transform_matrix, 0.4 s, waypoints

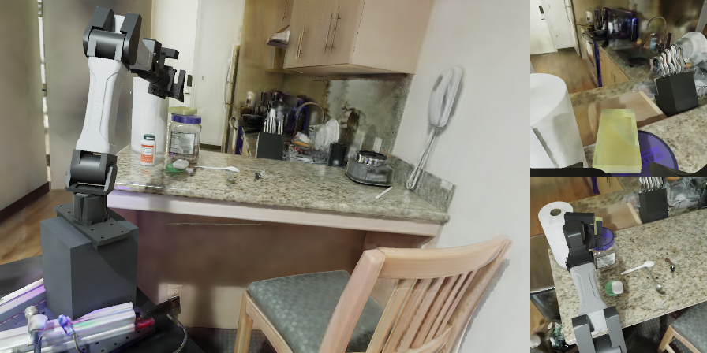R 462 347 231, 90 36 -25, 37 -93 -1, 74. Camera -302 -637 351, 79 54 -29, 60 -79 15
matrix: 0.239 0.374 0.896 0.462 0.087 -0.927 0.364 0.347 0.967 -0.009 -0.255 0.231; gripper: 0.074

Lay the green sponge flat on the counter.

matrix: 0.243 0.373 0.895 0.464 0.108 -0.928 0.357 0.350 0.964 0.010 -0.266 0.220
